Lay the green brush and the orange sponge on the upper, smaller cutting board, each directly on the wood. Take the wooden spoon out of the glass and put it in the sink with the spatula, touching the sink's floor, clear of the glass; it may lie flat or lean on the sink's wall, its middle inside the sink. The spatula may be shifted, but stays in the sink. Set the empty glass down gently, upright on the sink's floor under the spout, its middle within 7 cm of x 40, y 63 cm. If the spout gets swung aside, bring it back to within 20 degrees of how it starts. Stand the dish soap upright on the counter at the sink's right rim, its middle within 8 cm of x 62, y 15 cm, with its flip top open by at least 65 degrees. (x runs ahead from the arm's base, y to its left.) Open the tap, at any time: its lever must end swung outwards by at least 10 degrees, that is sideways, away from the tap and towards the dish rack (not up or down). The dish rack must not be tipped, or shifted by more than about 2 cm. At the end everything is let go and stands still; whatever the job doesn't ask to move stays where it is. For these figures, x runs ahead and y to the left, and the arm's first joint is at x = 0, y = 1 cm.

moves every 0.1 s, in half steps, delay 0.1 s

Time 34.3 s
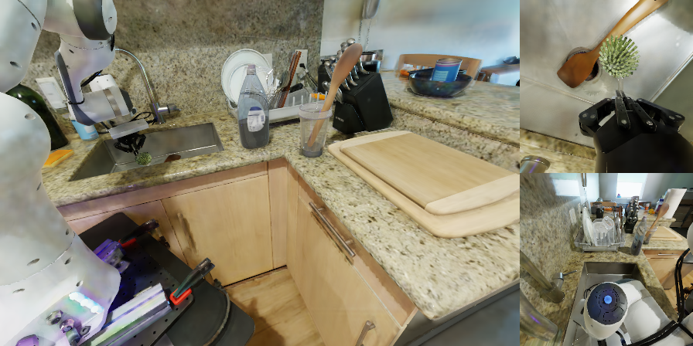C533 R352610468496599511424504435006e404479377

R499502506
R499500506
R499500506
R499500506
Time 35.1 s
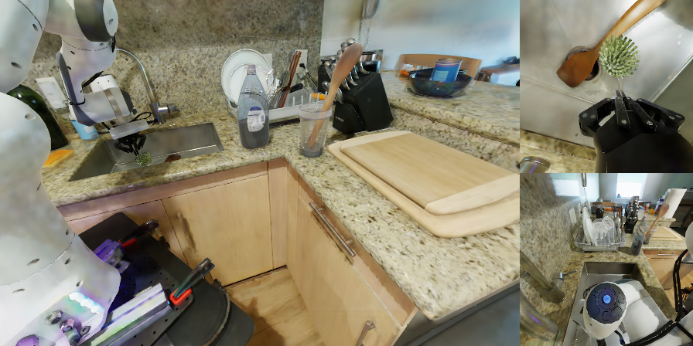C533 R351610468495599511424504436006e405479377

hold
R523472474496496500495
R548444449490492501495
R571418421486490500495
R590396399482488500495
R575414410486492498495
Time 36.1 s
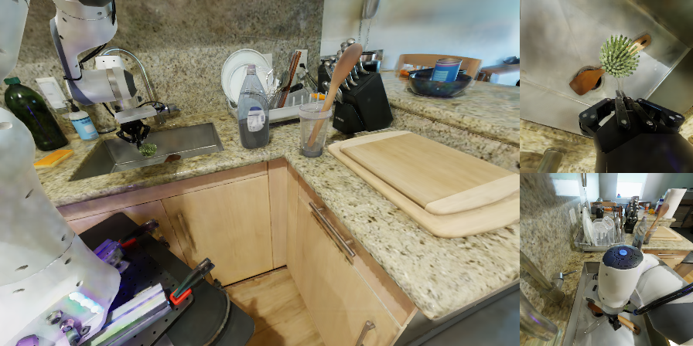C533 R367593455492600500430495429006e416464366

R588440397488492497495
R588448399492496495495
R586452399495498493495
R586456401495500491495
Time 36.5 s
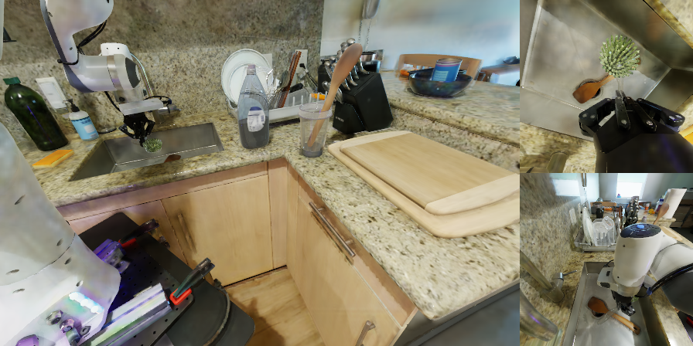C533 R378586446491600496432491427006e419456356

R586456401497502492495
R587458403497502492495
R589460405499502490495
R593464406499504490495
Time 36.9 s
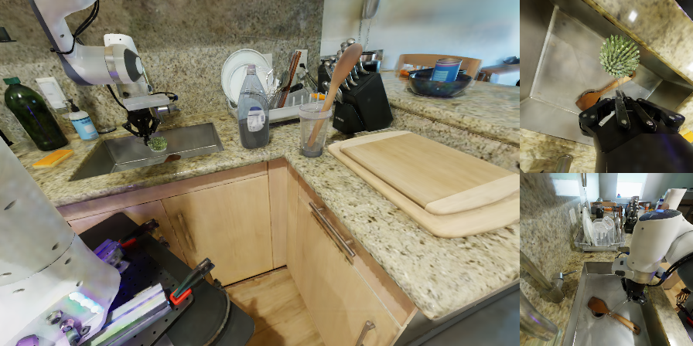C533 R389581437492600495432491427006e419448346

R593466406499504490495
R593468408501504490495
R593470410501504490495
R595470410501504488495
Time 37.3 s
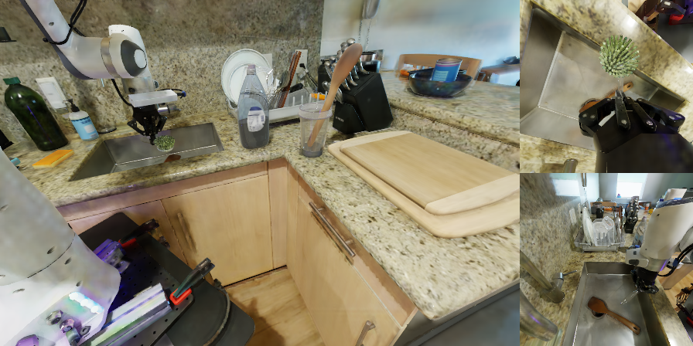C533 R400577428492600494431491428006e414443336

R594472412501504488495
R594472412501504488495
R596472412501504488495
R598472412499504488495
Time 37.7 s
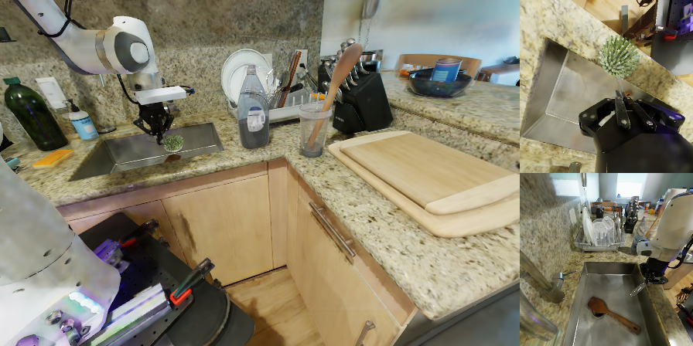C533 R411574420494600495431492428006e408439327

R599472410499504488495
R597472410499504490495
R595472410497504490495
R593472410497506492495
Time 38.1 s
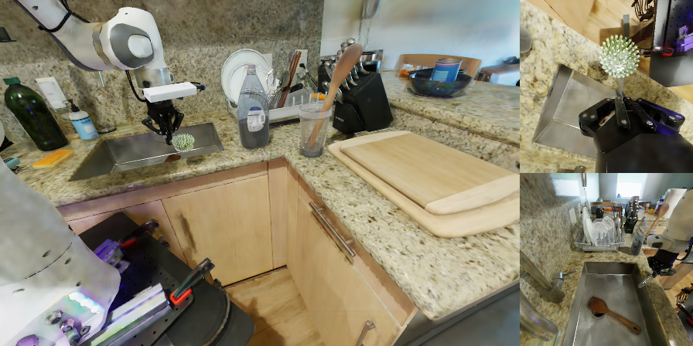C533 R424571411496600495430494428006e402438320

R591470410497506492495
R588472411499506492495
R588472411499506492495
R586472411499506494495
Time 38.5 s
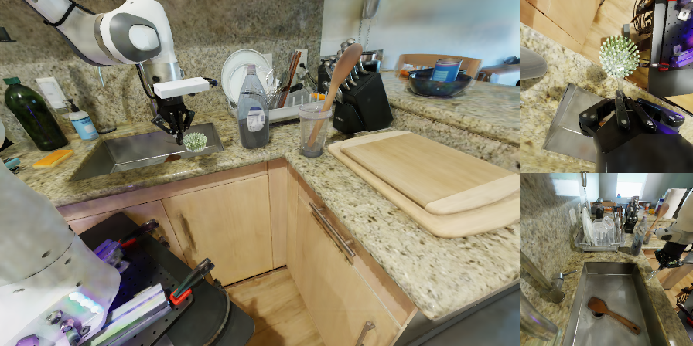C533 R436568402499600495430496429006e398437314

R584474413499506494495
R584474413499506494495
R584474413497506494495
R584474413497506494495
